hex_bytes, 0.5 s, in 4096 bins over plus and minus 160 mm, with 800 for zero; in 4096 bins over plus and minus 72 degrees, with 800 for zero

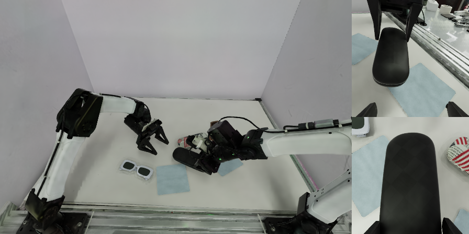R 98 561 390, -52 80 31, 48 -3 88, 60. L -58 552 454, 76 31 -57, -56 -14 -82, 74. Camera 656, 1 65 76, 100 -1 0

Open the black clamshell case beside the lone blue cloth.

7C86738428347E97D679C7898389A17F37FE7D6395
